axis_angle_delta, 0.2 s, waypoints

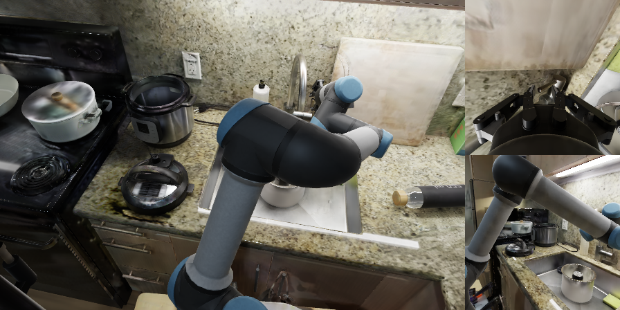R 796 -120 149, 69 24 -68, -65 -22 -73, 39. Camera -195 -13 849, 68 14 -72, 20 -98 -1

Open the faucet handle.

position: 0.0 0.1 -1.0; rotation: 0.89 -0.46 -0.02 0.1; gripper: 3.9
